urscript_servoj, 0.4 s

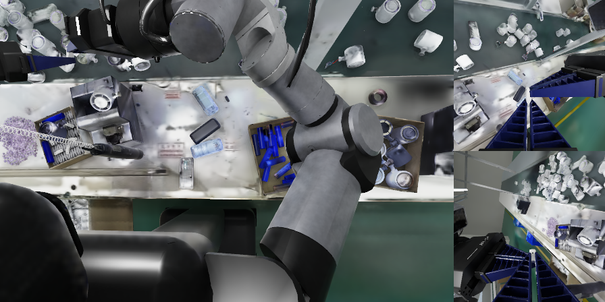R joints -57 -38 25 -107 -94 61 -45, 377 96 429, 12 92 -38, 26 -40 -88, 8. L joints -40 73 -4 -132 93 72 39, 360 109 421, 40 -60 -69, -30 -80 52, 6. Camera 154 -198 855, 10 6 -99, 0 -100 -6
servoj([-0.9917, -0.6702, 0.4426, -1.8732, -1.6321, 1.0694, -0.7812]) # right
rq_move(235) # right
servoj([-0.6923, 1.2688, -0.0711, -2.2956, 1.6290, 1.2635, 0.6866]) # left
rq_move(240) # left

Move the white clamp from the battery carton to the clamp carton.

servoj([-0.9862, -0.6664, 0.4421, -1.8714, -1.6340, 1.0625, -0.7891]) # right
rq_move(198) # right
servoj([-0.6981, 1.2654, -0.0734, -2.2940, 1.6372, 1.2578, 0.6885]) # left
rq_move(255) # left
